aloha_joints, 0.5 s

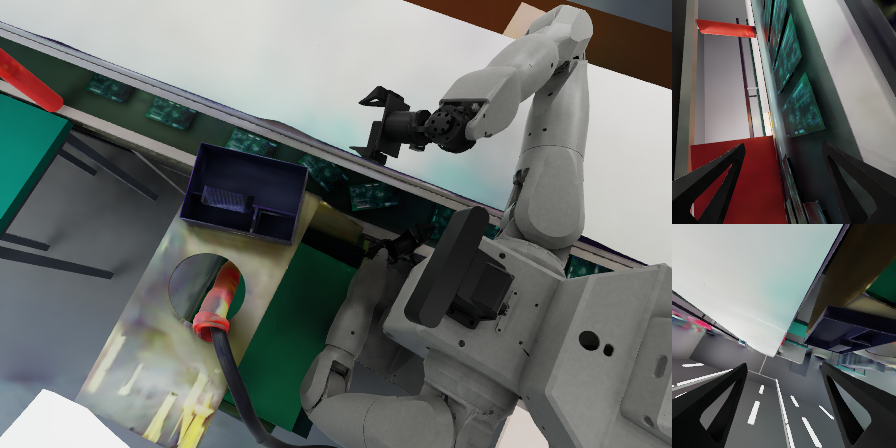R joints -84 -78 53 149 23 47 89, 399 -219 617, 78 0 -62, -26 90 -33, 89. L joints 27 19 -90 -94 -74 -37 1, 127 -275 70, -49 -81 -32, 17 27 -95, 89. Camera 244 141 1275, 13 -23 -96, -86 -51 0
[0.465, 0.337, -1.578, -1.643, -1.286, -0.640, 0.022, 0.99, -1.468, -1.353, 0.919, 2.602, 0.398, 0.821, 1.556, 0.99]

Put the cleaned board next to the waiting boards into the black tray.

[0.456, 0.338, -1.587, -1.617, -1.308, -0.635, -0.008, 0.99, -1.463, -1.354, 0.921, 2.608, 0.407, 0.815, 1.553, 0.99]
